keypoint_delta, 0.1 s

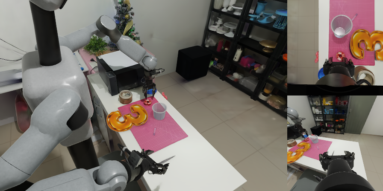R 75 738 448, 57 58 58, 72 -1 -69, 89. L 43 876 1031, 4 100 -9, -88 0 -48, 59. Camera 926, 0 64 77, 100 0 0

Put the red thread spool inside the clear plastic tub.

L501505499523501512478500487
